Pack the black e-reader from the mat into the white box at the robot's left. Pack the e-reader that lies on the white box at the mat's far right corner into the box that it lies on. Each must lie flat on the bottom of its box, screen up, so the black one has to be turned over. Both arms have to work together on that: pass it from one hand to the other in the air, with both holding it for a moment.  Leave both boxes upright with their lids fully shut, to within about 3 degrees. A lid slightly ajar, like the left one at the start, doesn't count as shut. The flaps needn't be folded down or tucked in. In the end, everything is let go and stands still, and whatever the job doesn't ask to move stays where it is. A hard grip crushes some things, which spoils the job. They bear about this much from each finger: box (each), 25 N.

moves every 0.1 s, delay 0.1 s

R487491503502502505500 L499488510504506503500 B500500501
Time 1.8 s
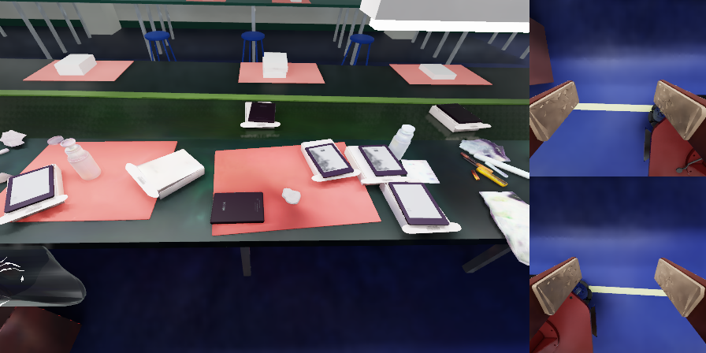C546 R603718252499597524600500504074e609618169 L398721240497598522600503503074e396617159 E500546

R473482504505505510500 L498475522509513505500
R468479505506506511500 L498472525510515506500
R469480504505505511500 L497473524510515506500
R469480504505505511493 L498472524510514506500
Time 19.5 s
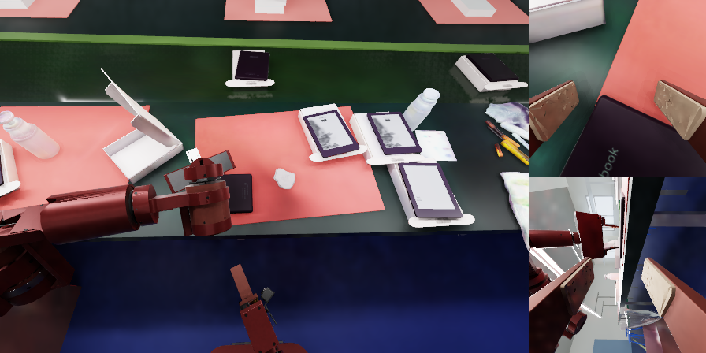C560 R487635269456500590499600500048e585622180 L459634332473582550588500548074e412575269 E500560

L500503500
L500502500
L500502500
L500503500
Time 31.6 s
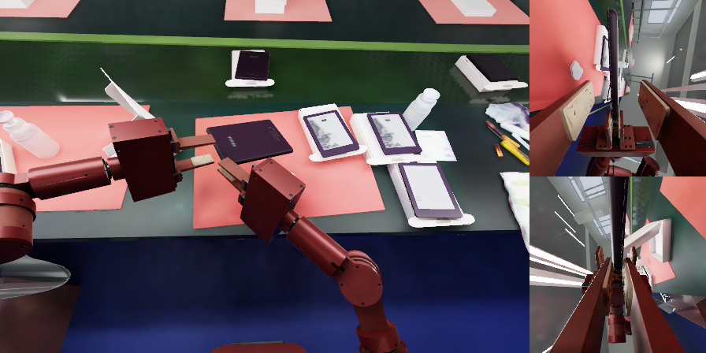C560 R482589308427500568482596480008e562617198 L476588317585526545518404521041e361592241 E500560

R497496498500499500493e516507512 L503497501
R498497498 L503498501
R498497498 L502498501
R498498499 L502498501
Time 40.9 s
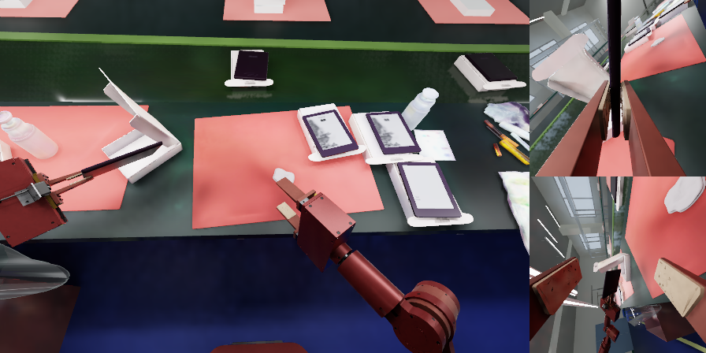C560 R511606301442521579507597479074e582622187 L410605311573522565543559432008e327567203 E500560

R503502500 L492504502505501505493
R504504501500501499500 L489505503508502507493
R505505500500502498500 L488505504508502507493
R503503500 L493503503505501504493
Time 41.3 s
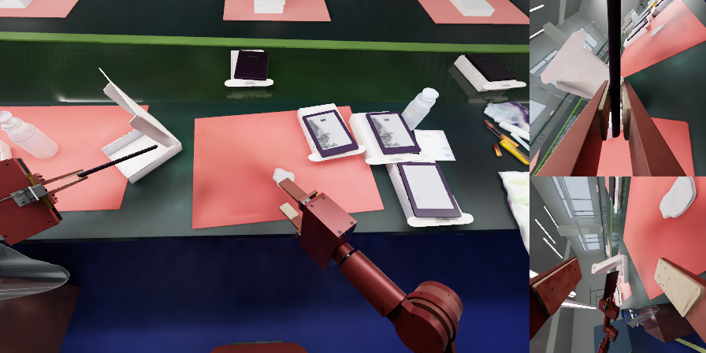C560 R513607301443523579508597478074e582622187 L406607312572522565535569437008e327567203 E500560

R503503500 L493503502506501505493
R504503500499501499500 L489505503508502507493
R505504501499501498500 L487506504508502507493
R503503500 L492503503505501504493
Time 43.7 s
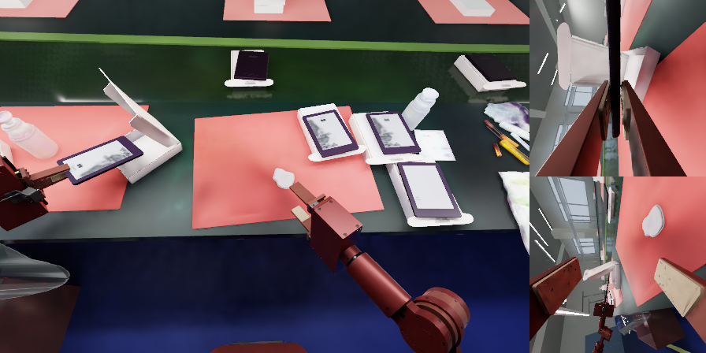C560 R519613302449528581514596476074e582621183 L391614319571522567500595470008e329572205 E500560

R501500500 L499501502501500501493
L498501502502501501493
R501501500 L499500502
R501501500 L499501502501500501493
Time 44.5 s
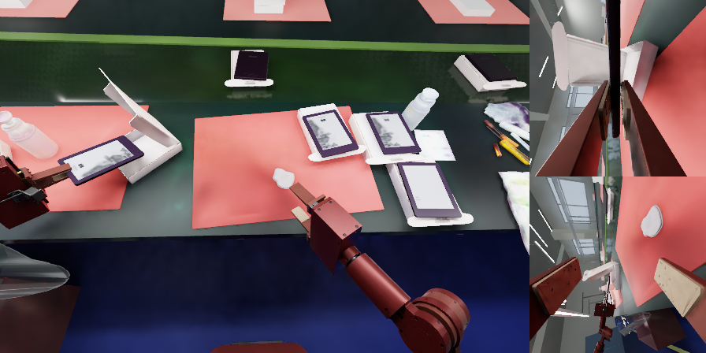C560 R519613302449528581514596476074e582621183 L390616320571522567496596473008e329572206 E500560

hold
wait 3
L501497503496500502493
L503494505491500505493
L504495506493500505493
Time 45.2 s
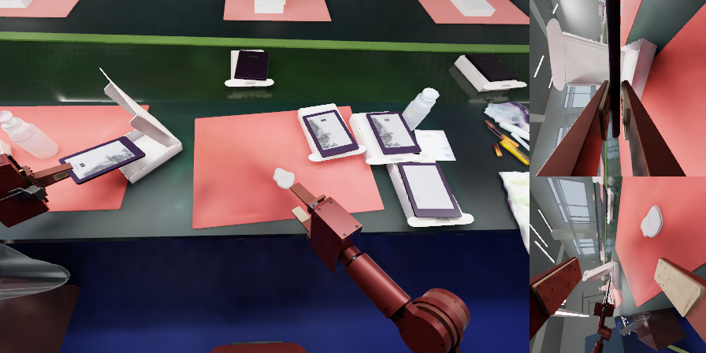C560 R519613302449528581514596476074e582621183 L390616321570527566493595468008e329571207 E500560

L504499507495500504493
L503504505497500502493
L503508504
L501507507
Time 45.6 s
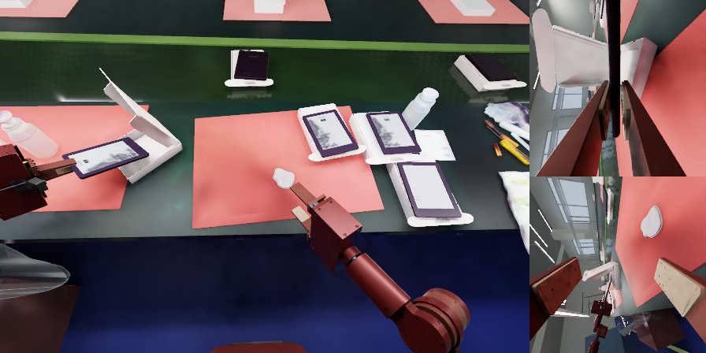C560 R519613302449528581514596476074e582621183 L392615323569534564489592462008e328567211 E500560

L499503511
L503504510504502504493
L508506507507504507493
L509508507507504507493
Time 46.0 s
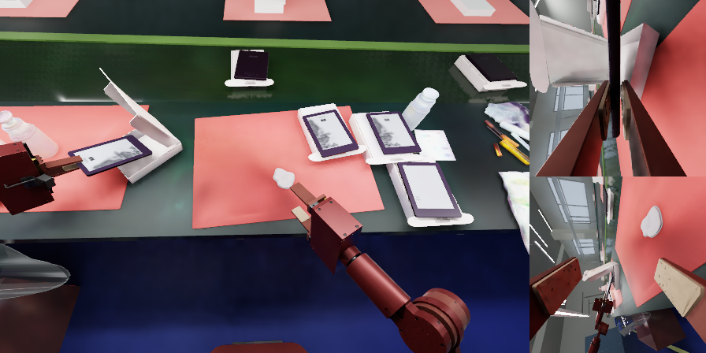C560 R519613302449528581514596476074e582621183 L392618327569535564485593466008e330569214 E500560

L509508507507504507493
L510506508504502504493
L510504508502501502493
L510504509
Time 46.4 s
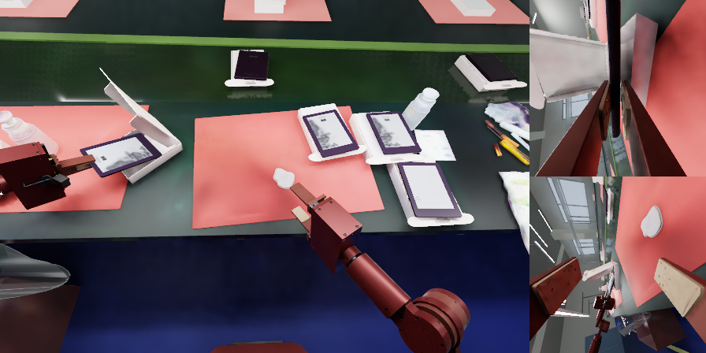C560 R519613302449528581514596476074e582621183 L396621330569536563475593474008e332572218 E500560

L510504509
L510503509
L511502509
L510501509
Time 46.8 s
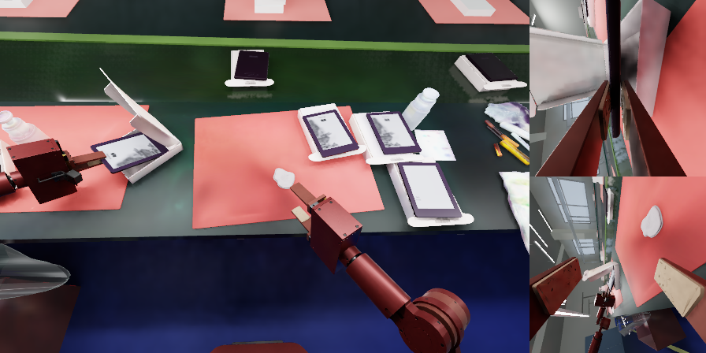C560 R519613302449528581514596476074e582621183 L400623334568536563474593475008e335574222 E500560

L510501510
L510500510
L510499510
L506499506500500499514
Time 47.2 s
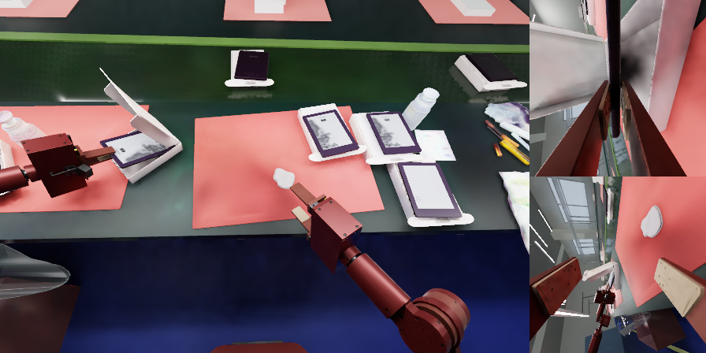C560 R519613302449528581514596476074e582621183 L405623338569536563474593475008e337575226 E500560

L502499502500500499508
L500500500
hold
hold
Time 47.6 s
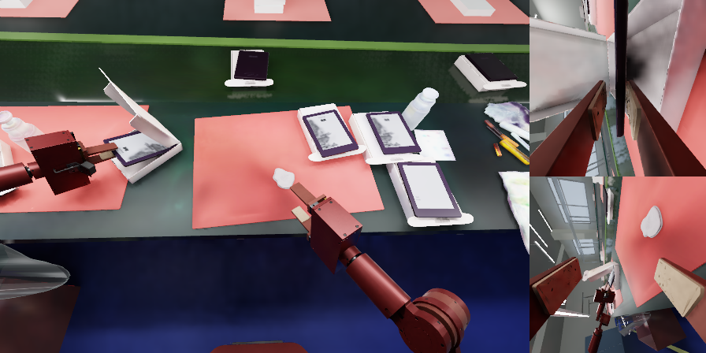C560 R519613302449528581514596476074e582621183 L406623340569535563475594475017e338575228 E500560

hold
hold
L500503500496500504504
L500506499493500508500
L499505500493500509506
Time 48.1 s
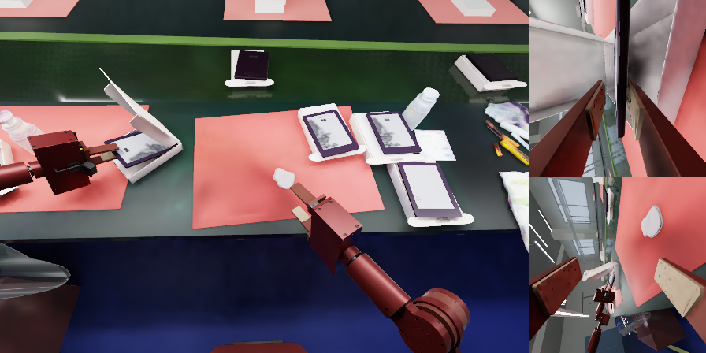C560 R519613302449528581514596476074e582621183 L406624339568541562472591470020e338573230 E500560

L499505501493500508505
L499505501493500508507
L499505501493500509506
L495497498497501505500
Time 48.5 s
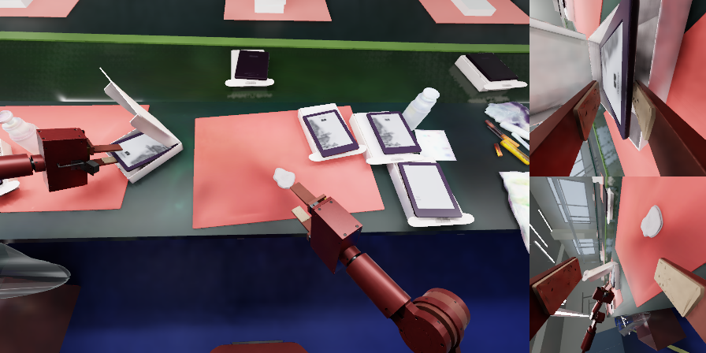C560 R519613302449528581514596476074e582621183 L406627339562556556462583459031e336563235 E500560

L491491495
L490491492
L490491492
L491486493
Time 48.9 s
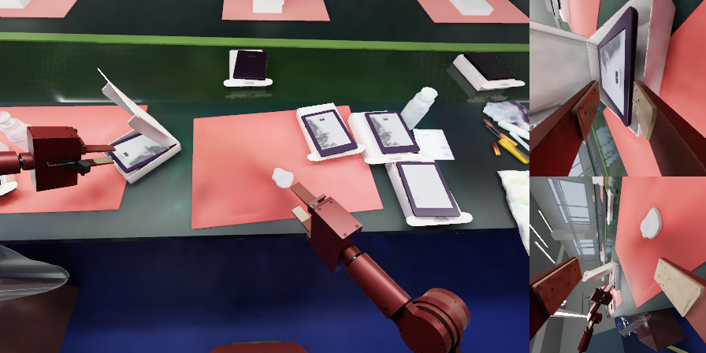C560 R519613302449528581514596476074e582621183 L402624337561558554460581458031e334557235 E500560

L492481493499499501500
L502466502498498503491
L512453511498499504491
L514447515499499505490
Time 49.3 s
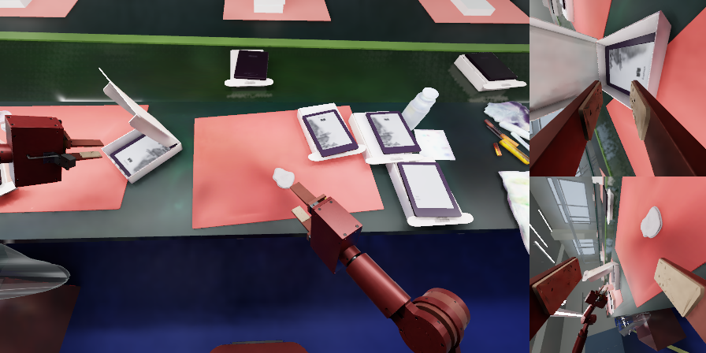C560 R519613302449528581514596476074e582621183 L402613336558561554459579454025e332548234 E500560

L515448513499499505491
L515447514499499505491
L516449513499499505493
L516449513499499505489
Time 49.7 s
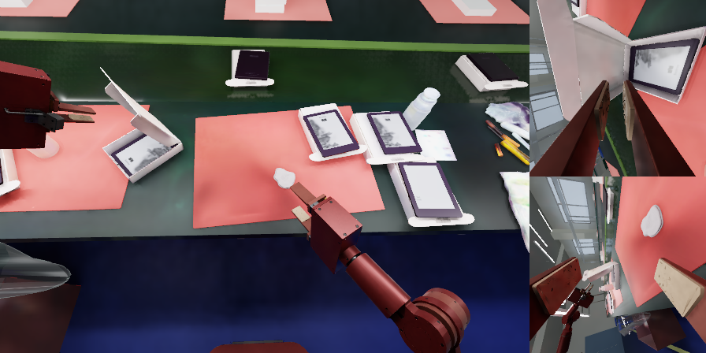C560 R519613302449528581514596476074e582621183 L409591341553567553455575450011e336532241 E500560

L517449512498499504490
L510471507
L503493502
hold
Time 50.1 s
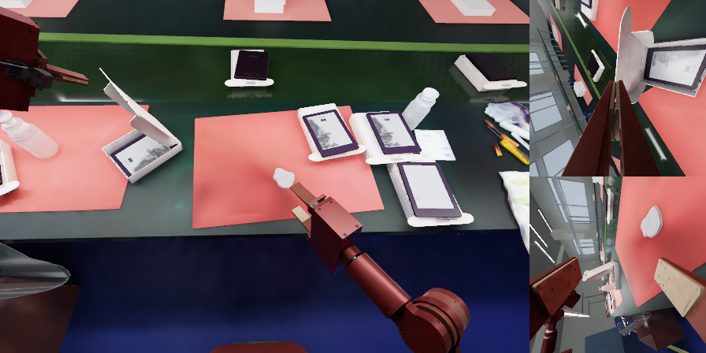C560 R519613302449528581514596476074e582621183 L414574345550570552453572449000e342519247 E500560

hold
hold
L504500504
L508499508
L510499509
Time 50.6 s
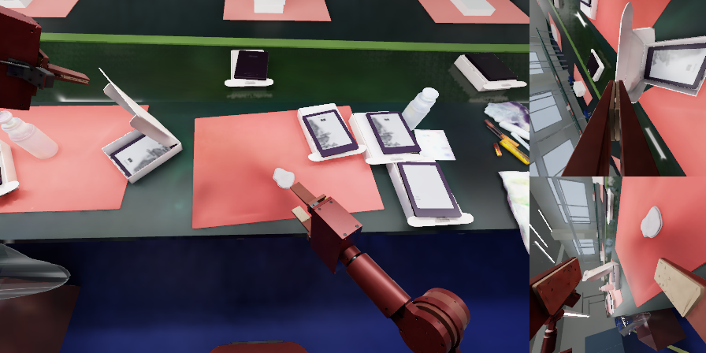C560 R519613302449528581514596476074e582621183 L415574347549570552453572449000e343519248 E500560

L509500509
L509500509
L510500509
L511500509
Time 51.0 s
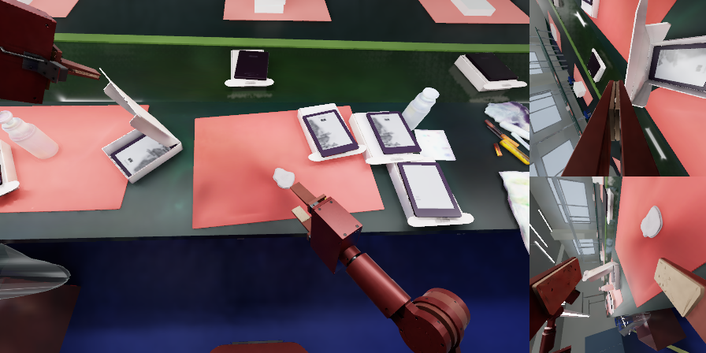C560 R519613302449528581514596476074e582621183 L418574351549570552453571448000e347519252 E500560

L510499508
L509501508500500501500
L509504509
L510505509
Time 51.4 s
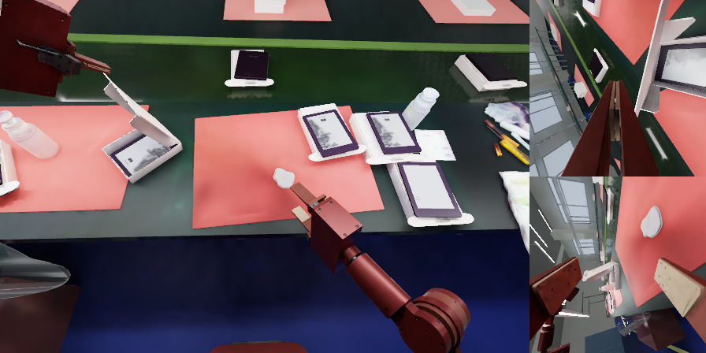C560 R519613302449528581514596476074e582621183 L423574355549570552452571449000e351518255 E500560

L509504508
L507507505
L505512504
L504513504
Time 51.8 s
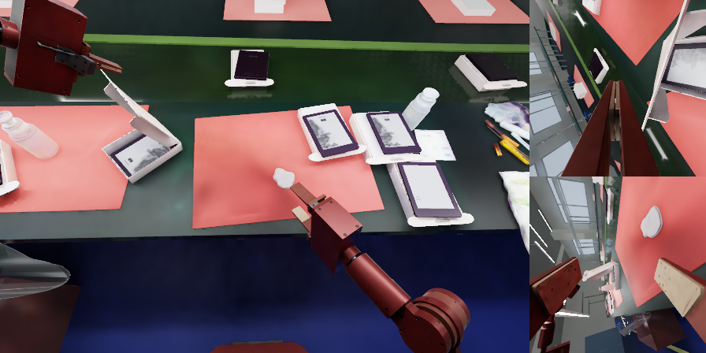C560 R519613302449528581514596476074e582621183 L426577358549570552452571449000e355519259 E500560

L504511504
L502512502
L500514500
L499514499
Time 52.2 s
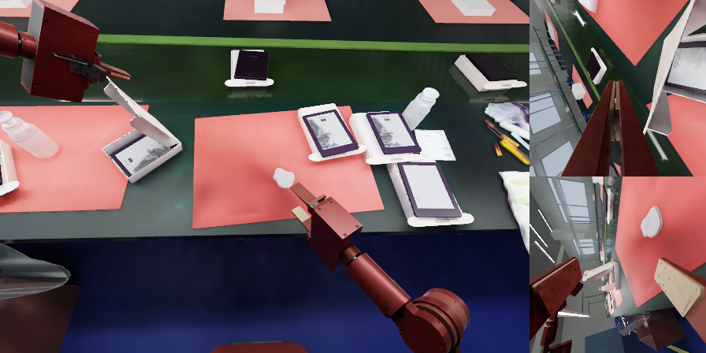C560 R519613302449528581514596476074e582621183 L427582359548570552452571448000e356522260 E500560

L500512499
L497511497
L493510494
L492509493
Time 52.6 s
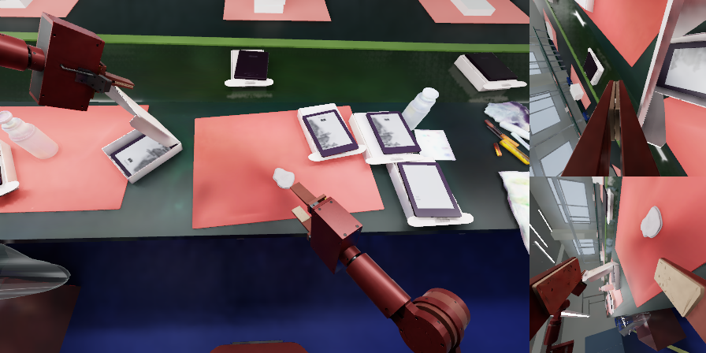C560 R519613302449528581514596476074e582621183 L426587358549570552452571448000e354525260 E500560

L493508494
L493508493
L492509492
L492509492
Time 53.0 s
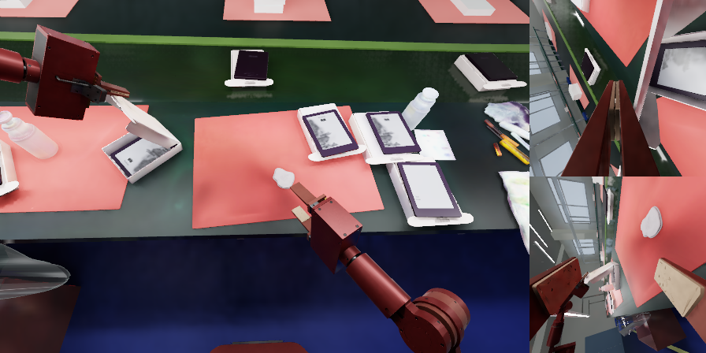C560 R519613302449528581514596476074e582621183 L423590355549570552452571449000e351526257 E500560

L493508493
L492507493
L491507492
L491507492
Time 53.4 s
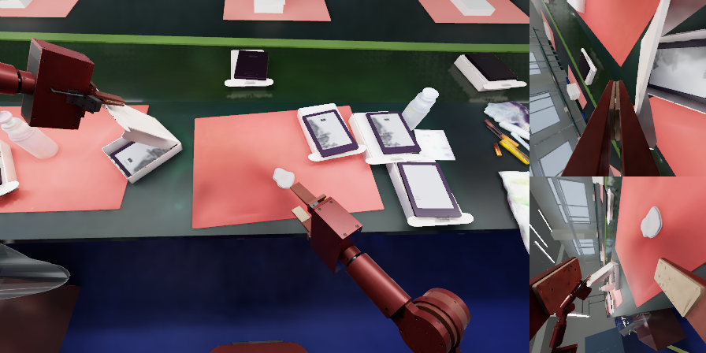C560 R519613302449528581514596476074e582621183 L420593351549570552452571449000e347528254 E500560

L492507493
L492507493
L492508493
L492509493
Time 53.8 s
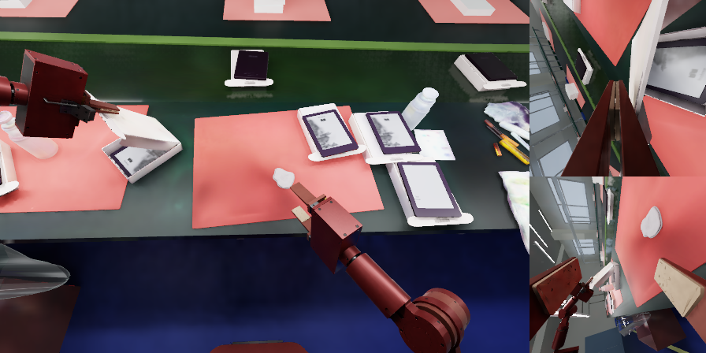C560 R519613302449528581514596476074e582621183 L416596348549570552452571449000e344529251 E500560

L493508493
L493509493
L493510493
L493510493
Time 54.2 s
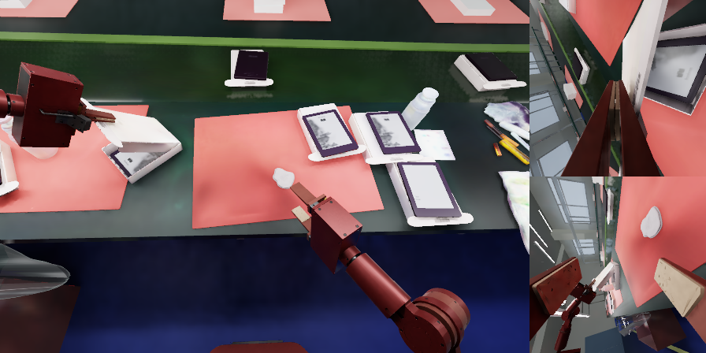C560 R519613302449528581514596476074e582621183 L413600345549570552452571449000e341532249 E500560

L494509494
L494510495
L494511495
L494512494
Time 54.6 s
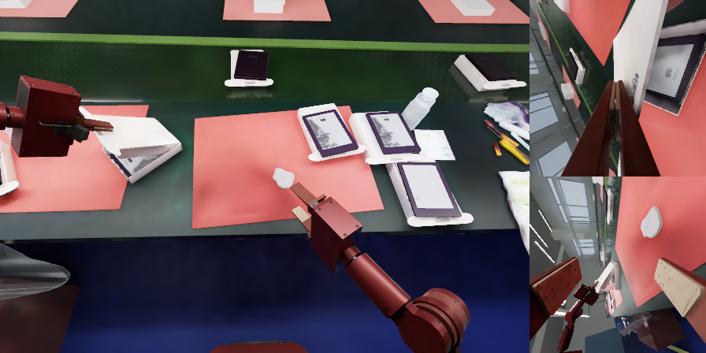C560 R519613302449528581514596476074e582621183 L410605342548570552452571448000e339534246 E500560

L495511495
L495511496
L496512495
L496513495
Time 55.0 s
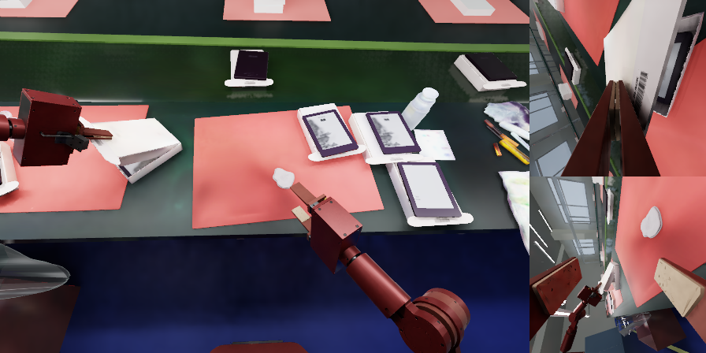C560 R519613302449528581514596476074e582621183 L408610340548571552452571448000e338537244 E500560

L496512496
L496512496
L496513497
L497514497
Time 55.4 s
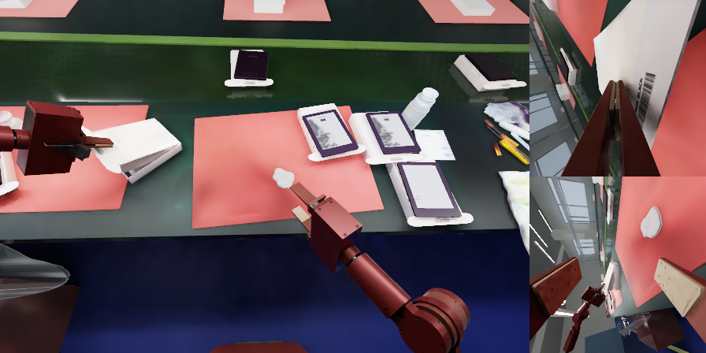C560 R519613302449528581514596476074e582621183 L407615338548571552452571449000e337540243 E500560

L498512497
L498512497
L498513498
L497514498
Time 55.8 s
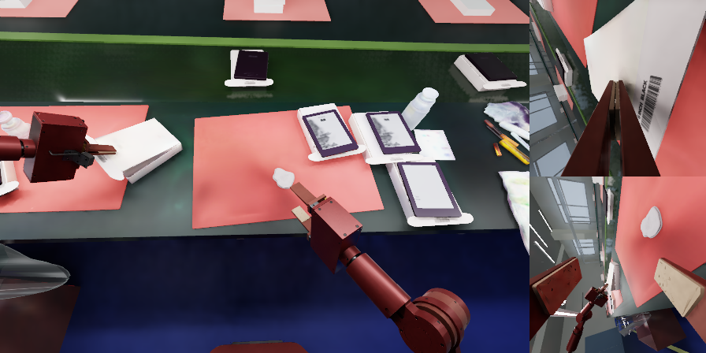C560 R519613302449528581514596476074e582621183 L406620337549571552452571449000e336543242 E500560

L498511498
L499511498
L499512499
L499510499
